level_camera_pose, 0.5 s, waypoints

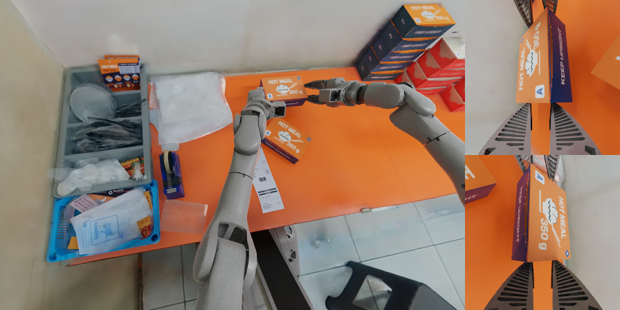R 366 689 585, -41 70 58, -12 -68 73, 35. L 175 694 556, 24 58 78, 10 78 -61, 36. Base. Camera 774, 8 92 38, 100 -9 0
R591672396459570558488432573035 L544673389524558578510578439036 B500500500

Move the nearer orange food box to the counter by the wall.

R591682396459570558488432573036 L545683389525558578510578439036
